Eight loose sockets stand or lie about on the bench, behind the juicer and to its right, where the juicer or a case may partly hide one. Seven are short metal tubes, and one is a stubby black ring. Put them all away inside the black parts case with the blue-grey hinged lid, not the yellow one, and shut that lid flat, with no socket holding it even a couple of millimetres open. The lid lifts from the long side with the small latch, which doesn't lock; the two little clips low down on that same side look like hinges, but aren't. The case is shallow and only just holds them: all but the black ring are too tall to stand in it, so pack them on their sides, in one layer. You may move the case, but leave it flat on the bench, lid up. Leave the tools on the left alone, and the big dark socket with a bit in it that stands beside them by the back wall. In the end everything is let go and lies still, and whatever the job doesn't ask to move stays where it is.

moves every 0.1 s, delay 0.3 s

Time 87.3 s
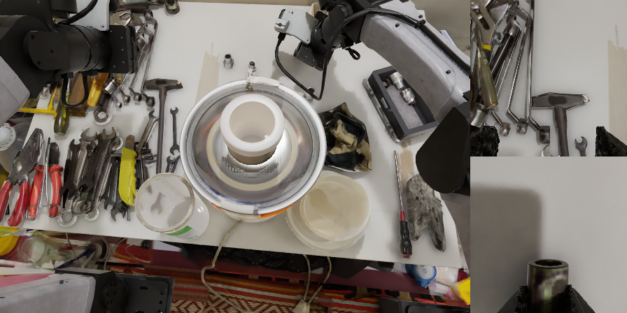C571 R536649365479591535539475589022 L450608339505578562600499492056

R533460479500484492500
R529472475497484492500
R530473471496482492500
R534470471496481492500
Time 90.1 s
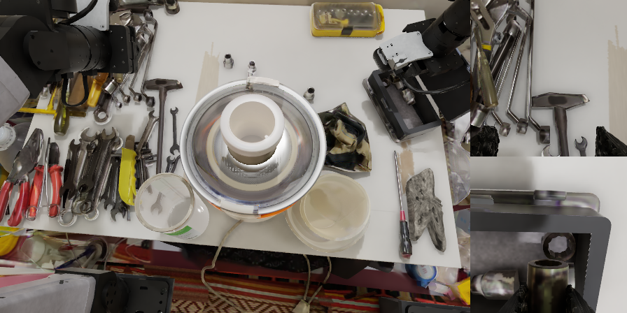C571 R582639343488599503467493594022 L450608339505578562600499492056

R500485488
R500494492
R500502496
R500504499
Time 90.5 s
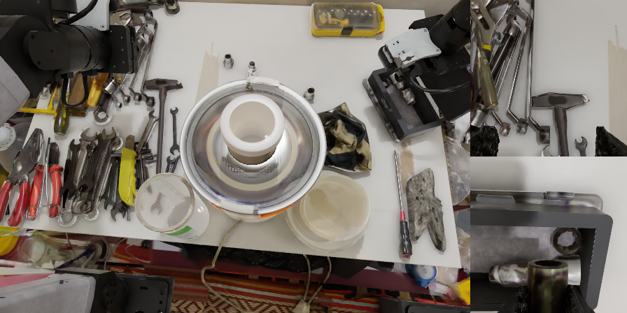C571 R582633340488599503466493594022 L450608339505578562600499492056

R500504501
R500503501
R500503502
R500503502
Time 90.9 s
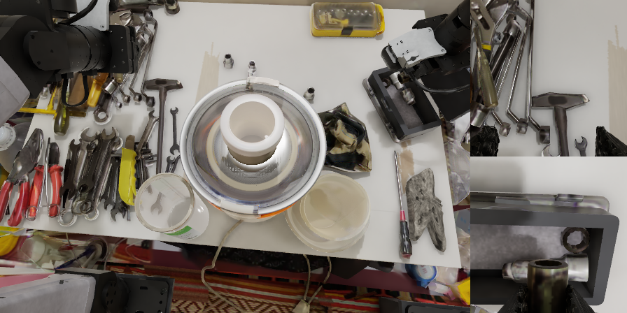C571 R582632338487599502466494594022 L450608339505578562600499492056

R500503502
R500503502
R500503502
R500503501
R498514502500500502500
R497523502
R497529503501501503500
R497521508503501502500
R498515512505501503500
R498511513506501503500
R499514510504501503500
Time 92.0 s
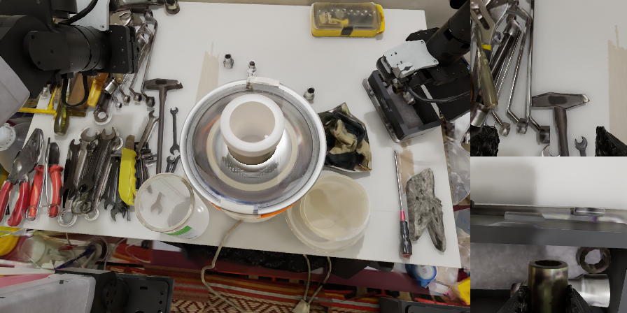C571 R582638336486599497466498594022 L450608339505578562600499492056

R499514508503501503500
R499511509504501502500
R499512508503500502500
R499513506503500501500
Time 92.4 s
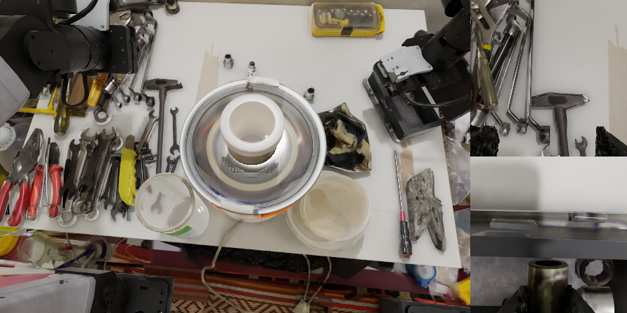C571 R582642337483599498467496594022 L450608339505578562600499492056

R499513507503500501500
R499512506
R499507507
R500506507
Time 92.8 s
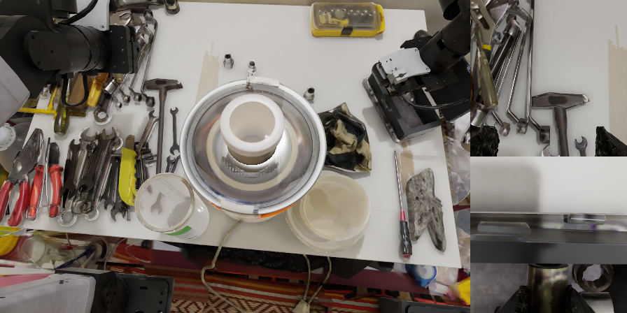C571 R581644337482598499468495594022 L450608339505578562600499492056

R500506505
R500506505
R500506505
R500504504
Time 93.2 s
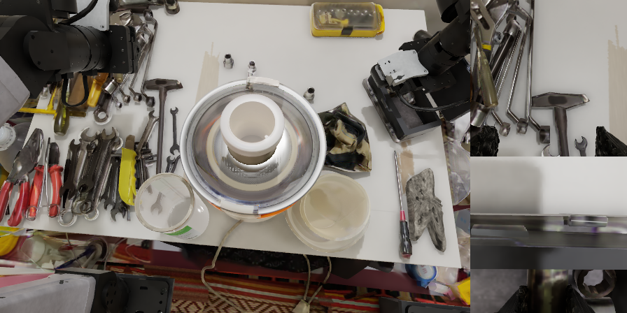C571 R581645338482598500468494594022 L450608339505578562600499492056

R500504503
R500504501
R500503500
R500503500
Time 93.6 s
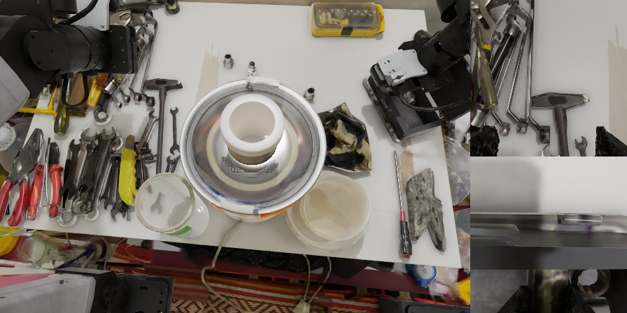C571 R581646339481598502468492594022 L450608339505578562600499492056

R500502499
hold
hold
hold
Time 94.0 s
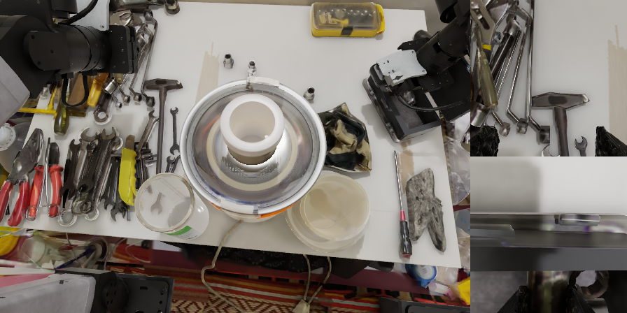C571 R581646339481598502468492594022 L450608339505578562600499492056

hold
R500500500500500500514
R500500500500500500507
hold
hold
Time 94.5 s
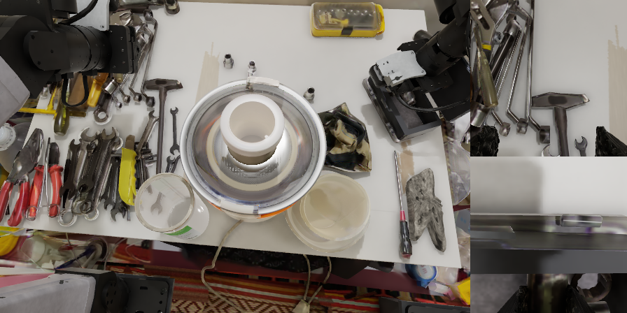C571 R581647339481598502468492594024 L450608339505578562600499492056

hold
hold
hold
R500484500
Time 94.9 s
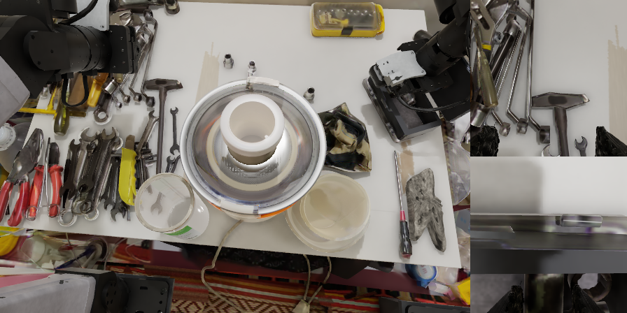C571 R581647339481598502468492594029 L450608339505578562600499492056

R500468501
R500453499
R500446494
R486464488494501507500
R471480486491501514500
R458496488489501520500
R451506491487502524500
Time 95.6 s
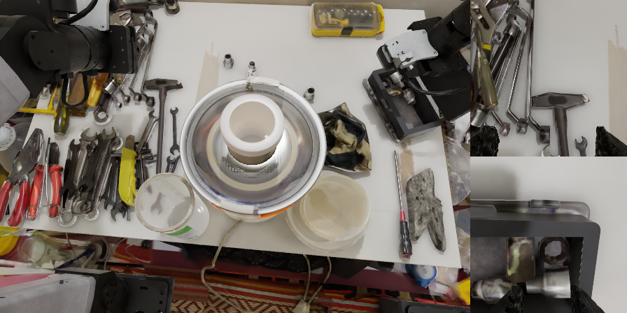C571 R581635342480598507468487594029 L450608339505578562600499492056

R460505492489503519500
R455500494490503520500
R451495495491503523500
R446493496489504526500
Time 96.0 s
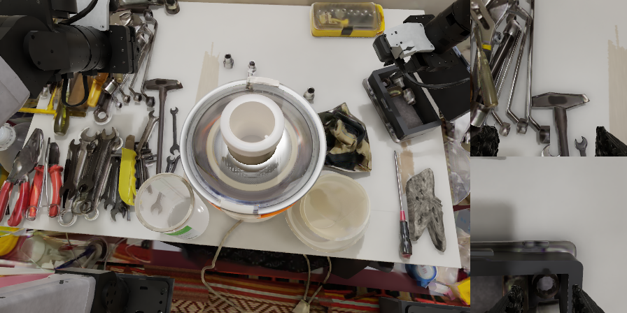C571 R573634342465594500470489595029 L450608339505578562600499492056

R445495495488504527500
R458493496490503521500
R462490495490503519505
R465487498492503518505
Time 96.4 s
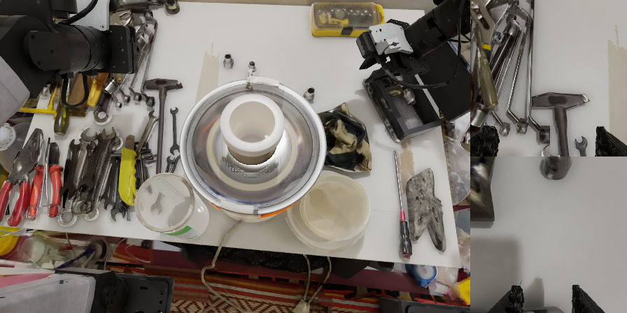C571 R561636342446584494474490596029 L450608339505578562600499492056

R466488496491503518500
R471490495492502514500
R474490496493501513500
R477490498494501512500
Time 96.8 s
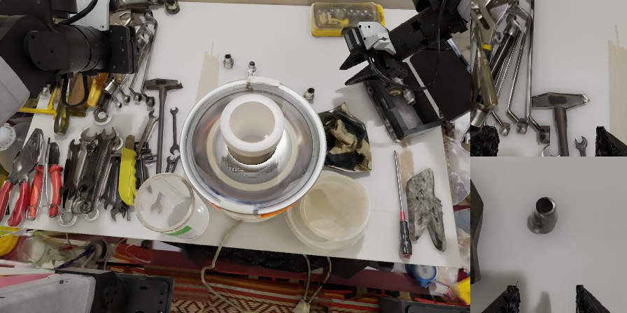C571 R552637342432573490478493597033 L450608339505578562600499492056

R478489498494501511500
R480490496493501510500
R480490495493501510500
R480490495493501509500
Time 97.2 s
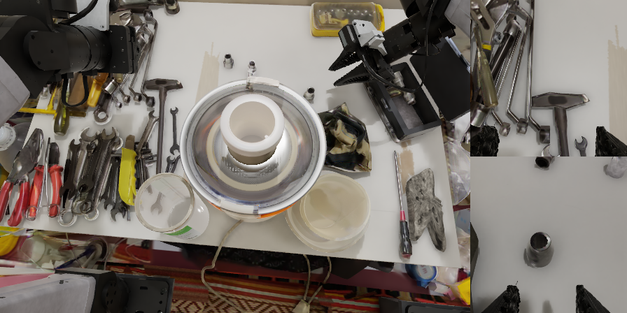C571 R546637341425565487479495598033 L450608339505578562600499492056

R481490495493501509500
R484491495494501507500
R487492496495501505500
R490492496496501504500
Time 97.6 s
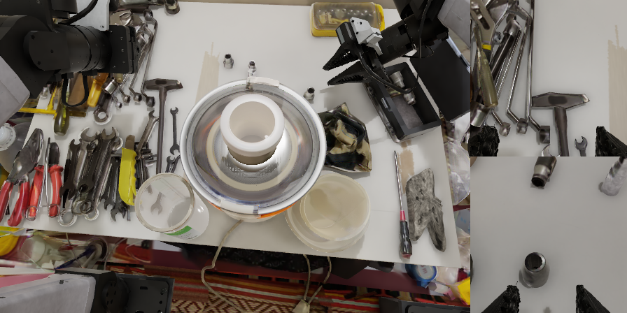C571 R543636341420559486480496598033 L450608339505578562600499492056

R491493496496500503500
R491494496497500503500
R491494497497500502500
R492495496497500502500
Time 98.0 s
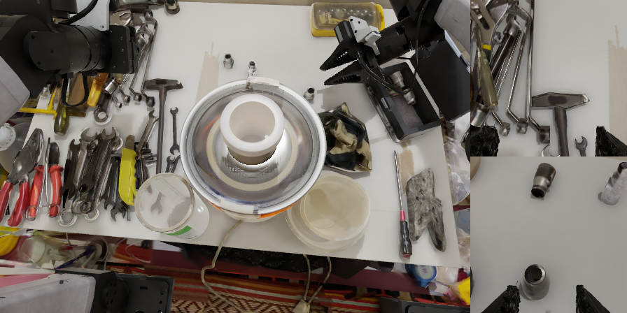C571 R542635341418556485481498598033 L450608339505578562600499492056

R495496497
R498497498
R501498499
hold
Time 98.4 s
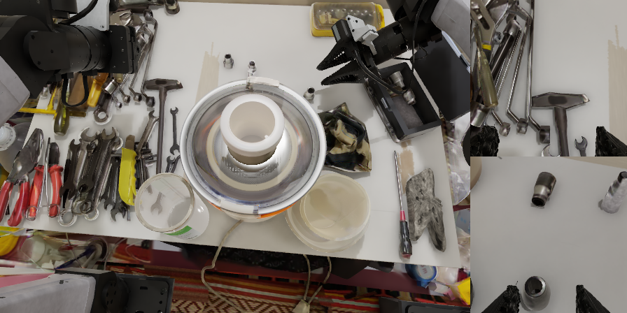C571 R540635341417554485481499598033 L450608339505578562600499492056

hold
hold
hold
hold
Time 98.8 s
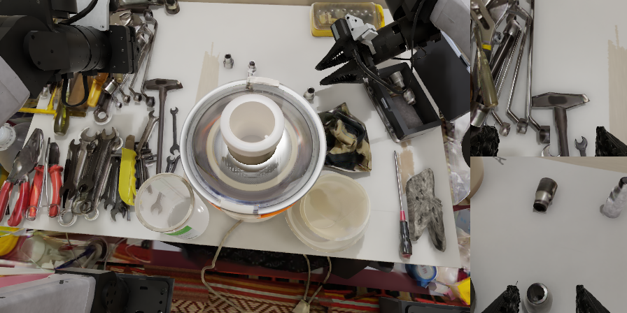C571 R539634340417554484481500598033 L450608339505578562600499492056

R498512495500499500500
R495520491
R493526488501498500500
R491518495505497500500
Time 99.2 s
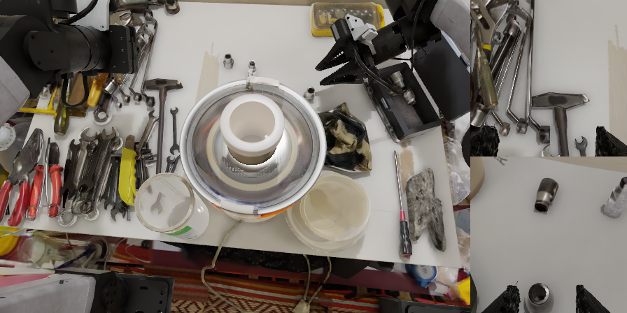C571 R539634340417553484481500598033 L450608339505578562600499492056

R490504504510496501500
R491500507511496501500
R493503506509497501500
R494505506509497501500
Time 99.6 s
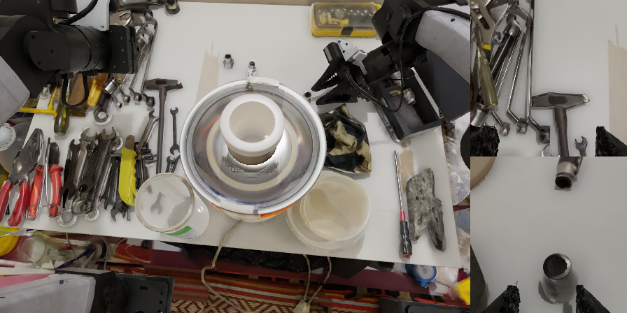C571 R539645335418553478480509598033 L450608339505578562600499492056

R494508505508497501500
R494510504507497500500
R494513503507498500500
R494514503506498500500
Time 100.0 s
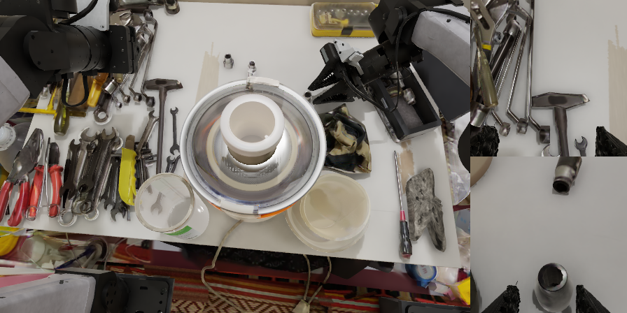C571 R537645335418553479479506598033 L450608339505578562600499492056

R496513502505498500500
R497509502505498500500
R497508501504499500500
R497508501504499500500
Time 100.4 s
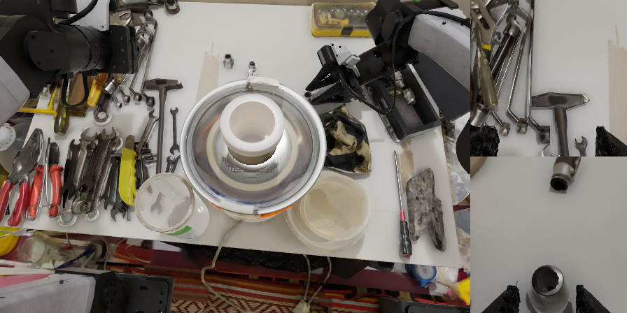C571 R536646336418553479478504597033 L450608339505578562600499492056

R498508501503499500500
R497506501504498500500
R498505501503498500500
R498504500
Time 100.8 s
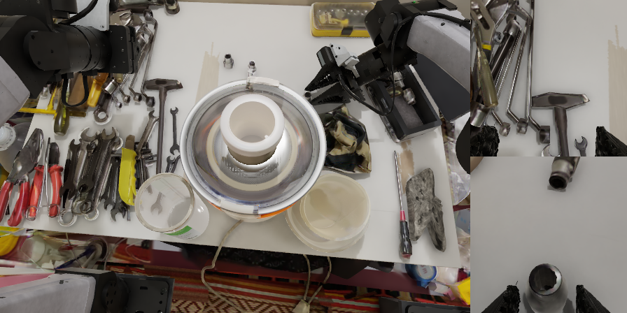C571 R536647336418553480478503597033 L450608339505578562600499492056

R500504500
R501504500
R501503500
hold
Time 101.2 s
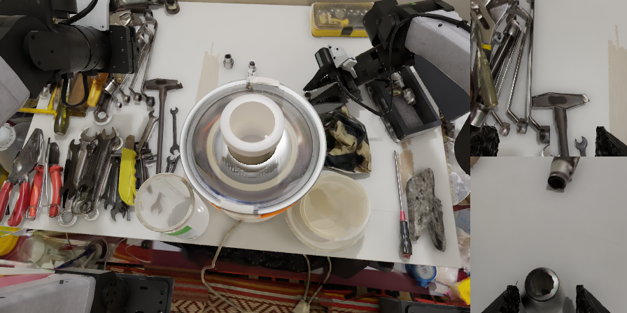C571 R535648336418553480477501597033 L450608339505578562600499492056

hold
hold
hold
R499500499500499499509
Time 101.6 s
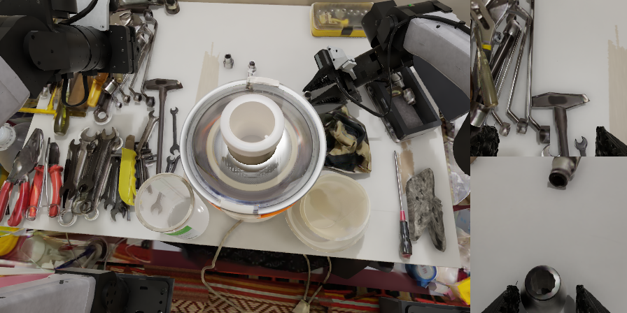C571 R535649336418553480476501597033 L450608339505578562600499492056

R498500499500498499509
R496499497500497499505
R493497496500495499500
R495496494499496499500
R497495494498497499500
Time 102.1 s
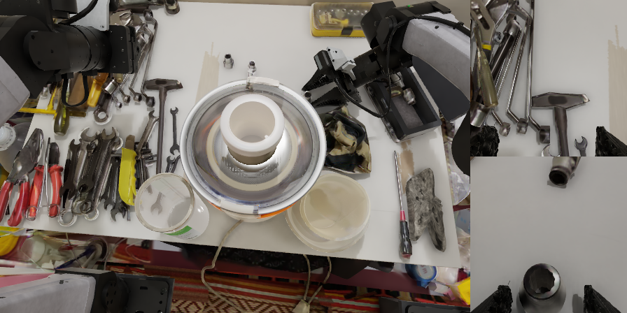C571 R535649336418553480476499597042 L450608339505578562600499492056

R501496493497499498500
R502496495497500498500
R502496496497500498500
R502496496497500498500
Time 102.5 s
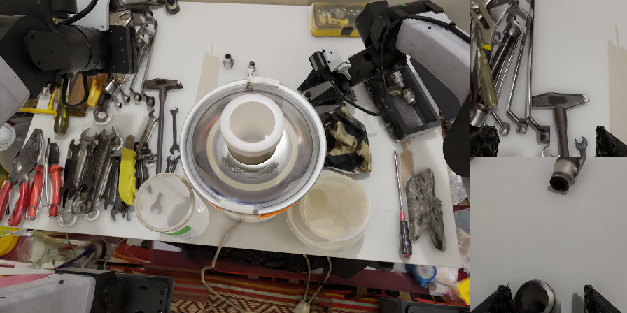C571 R533650336418553478472497596042 L450608339505578562600499492056

R502497497
R501497498
R501498499
hold
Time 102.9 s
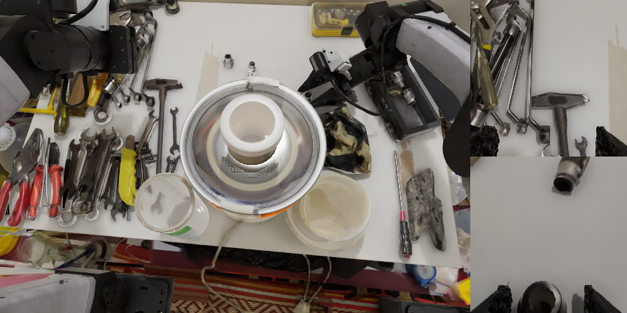C571 R533649336419553477472499596042 L450608339505578562600499492056

hold
hold
hold
hold
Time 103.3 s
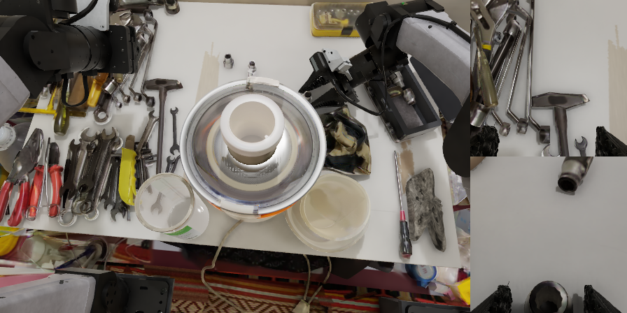C571 R533649335419554476472501596042 L450608339505578562600499492056

hold
hold
hold
hold
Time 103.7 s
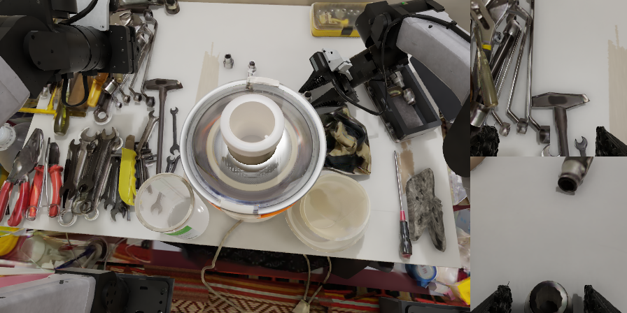C571 R534649335419554476472501596042 L450608339505578562600499492056

hold
hold
hold
hold
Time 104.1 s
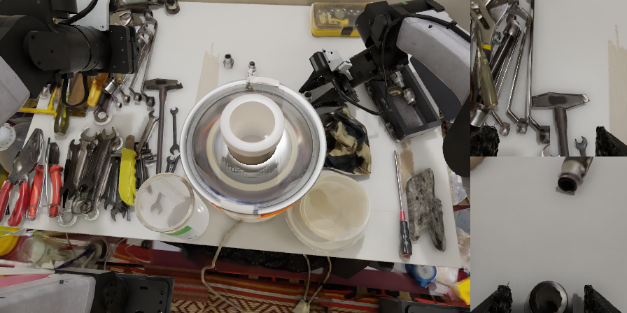C571 R534649335419554476472501596042 L450608339505578562600499492056

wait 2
R500499501500500501494
R500499501500500501494
R500500500500500500488
R500502498499500500488
R500502498499500500488
R500502498499500500488
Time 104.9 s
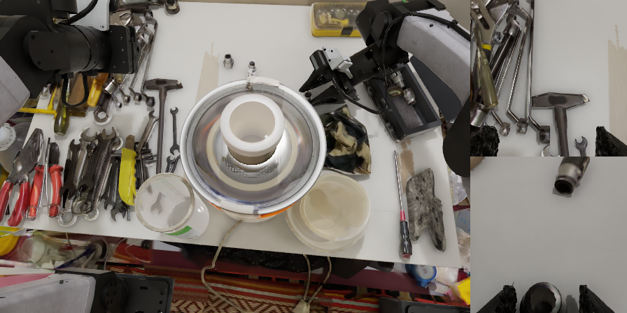C571 R533648336419554476472500596035 L450608339505578562600499492056

R500502498499500500488
R500503498499500500489
R500502498499500500494
R500502498499500500494
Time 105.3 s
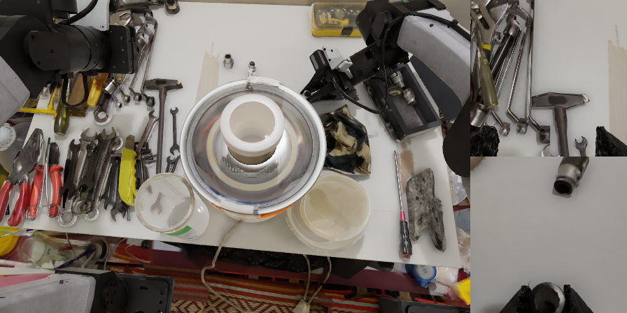C571 R533648336419554477472499596020 L450608339505578562600499492056

R511485501500500498494
R521468503502499496504
R526461503507498489500
R527461503512498484500
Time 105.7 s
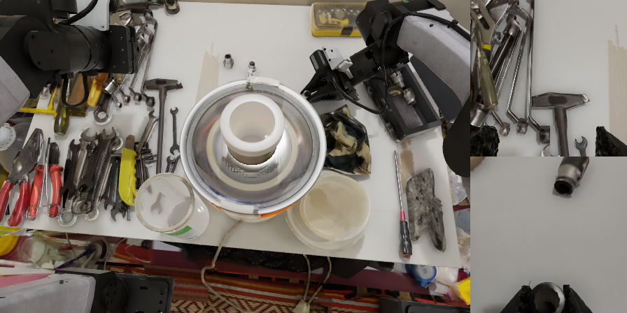C571 R533648336419554476472500596020 L450608339505578562600499492056

R529471498512498479500
R527469498515498477500
R527468501517499476500
R529473502518500475500
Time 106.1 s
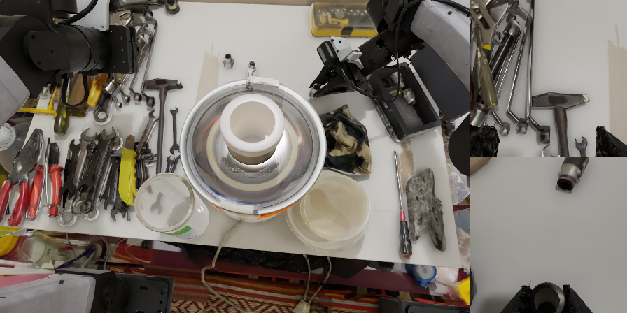C571 R539642336425563477470499595020 L450608339505578562600499492056

R530477507519501474500
R529479511520502474500
R530478514521503474500
R531476515522504474500
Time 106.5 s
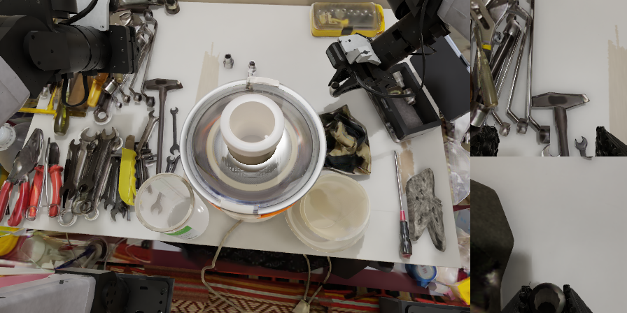C571 R547636333442580483467496594020 L450608339505578562600499492056

R534474516522506474500
R535472518523507474500
R537475518522507474500
R538477518522508474500
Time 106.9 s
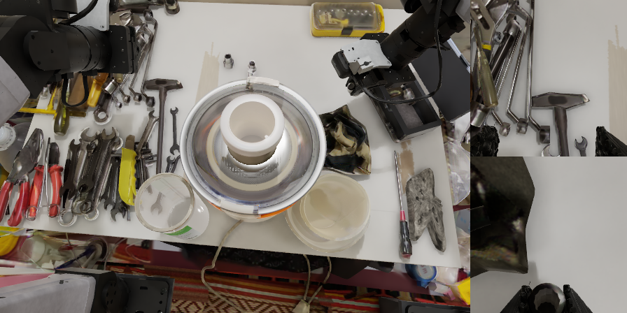C571 R555634332464593493466494594020 L450608339505578562600499492056

R540482517521508473500
R540484518520509472500
R539487518519508473500
R536488519518508475500
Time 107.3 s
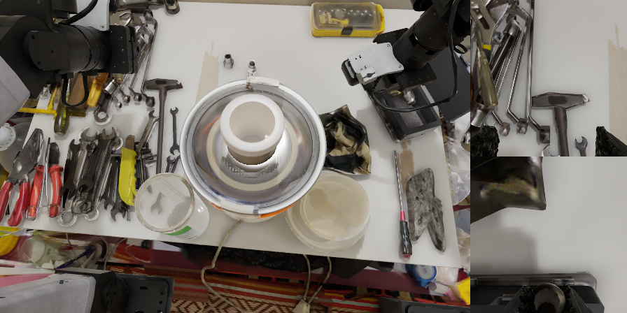C571 R565631331487599505467491594020 L450608339505578562600499492056

R531487518517507478500
R526486519516506482500
R521484518515505485500
R518483517515504487500
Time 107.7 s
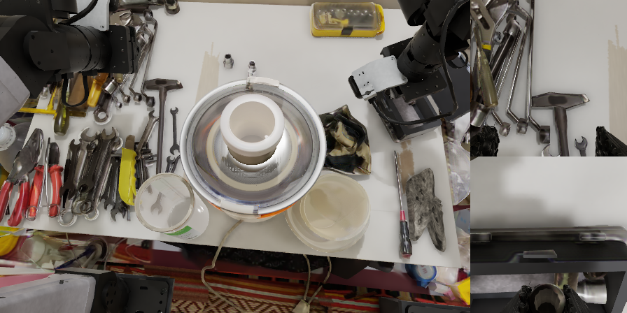C571 R575635330511599510469494595020 L450608339505578562600499492056

R515483516514504489500
R513483516513503490500
R512482517513503490500
R512483516513503490500
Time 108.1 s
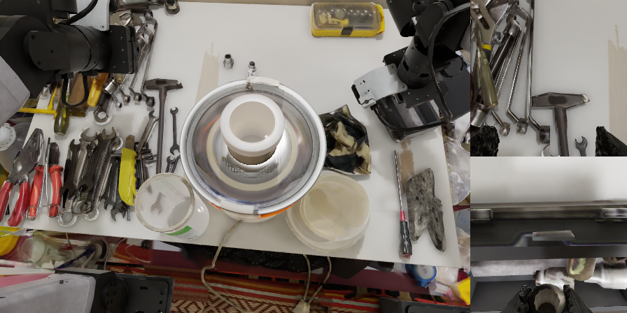C571 R580637330524596512470495595020 L450608339505578562600499492056

R512484515512503491500
R510483514512503493500
R508481516512502494500
R506481516512502495500
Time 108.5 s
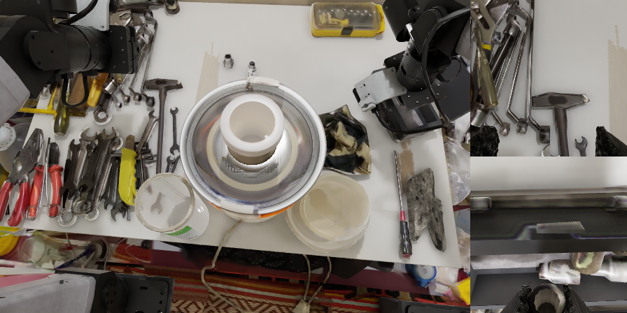C571 R582638330530594514470496595020 L450608339505578562600499492056

R505480516512502496500
R505480516511502496500
R505480515511502497500
R504481513510502497500
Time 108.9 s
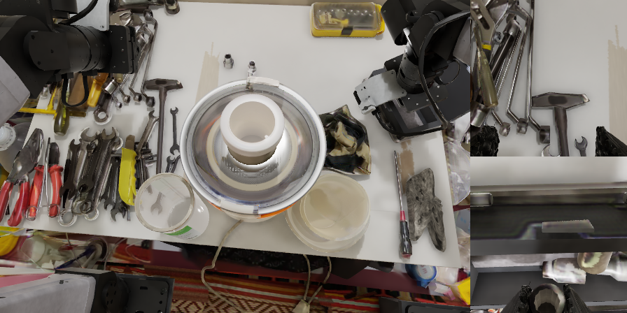C571 R583639330533594514471496596020 L450608339505578562600499492056

R502484511508501498500
R501490507505501499500
R500497504
R500499503
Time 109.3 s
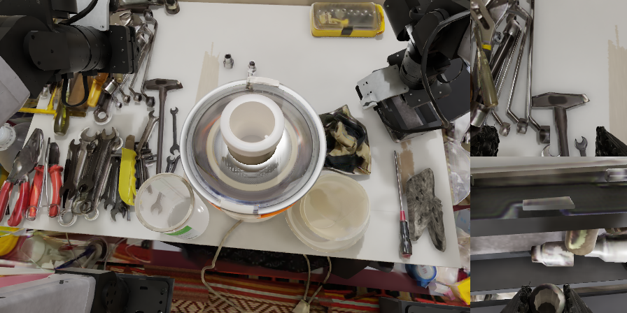C571 R584636332535592520472490595020 L450608339505578562600499492056

hold
hold
hold
hold
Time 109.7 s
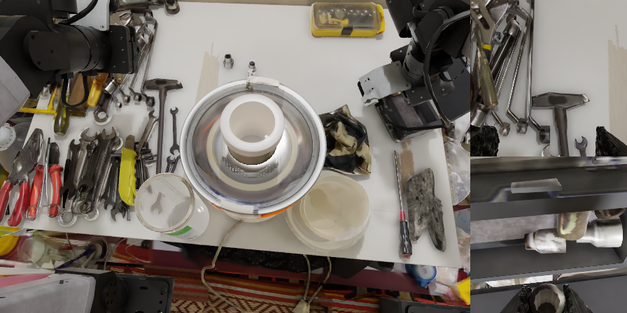C571 R585634333536591522472488595020 L450608339505578562600499492056

hold
R500502500
R500503499
R500503499
R500512500
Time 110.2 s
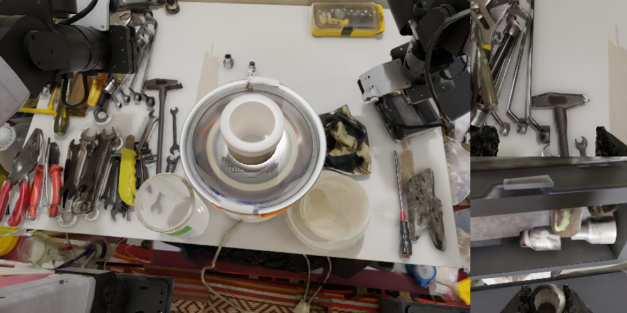C571 R585633334536591523472487595020 L450608339505578562600499492056

R500519501498500502500
R500524502498500503500
R500526499497500502500
R498530496495500503500
R499533494494500503500
R499534493493500504500
R499534492493500504500
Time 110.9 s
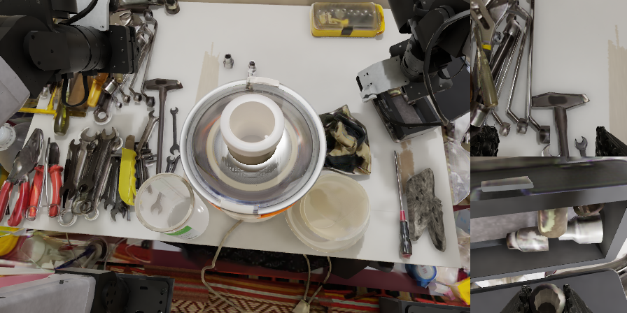C571 R584634336535590526472483595020 L450608339505578562600499492056

R500530492493500504500
R500530493494500503500
R500530493494500502500
R500531492494500502500
